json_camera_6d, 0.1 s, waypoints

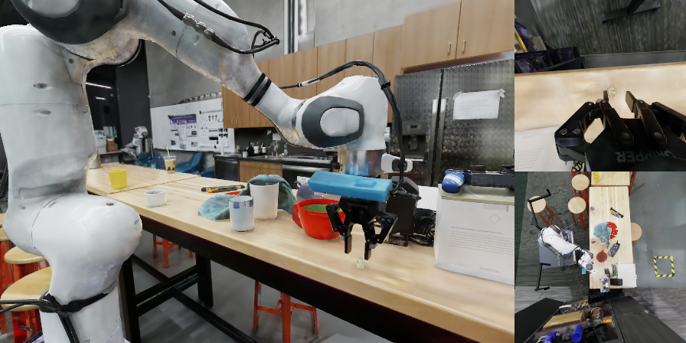R 210 165 520, 4 99 17, -72 -9 69, 38. Camera 288, -4 -99 -16
{"arm": {"position": [0.210, 0.165, 0.520], "rotation": [-0.694, 0.147, -0.705, -0.719, -0.091, 0.689], "gripper": 0.038}}

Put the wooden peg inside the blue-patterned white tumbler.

{"arm": {"position": [0.214, 0.183, 0.520], "rotation": [-0.698, 0.140, -0.702, -0.715, -0.086, 0.694], "gripper": 0.037}}
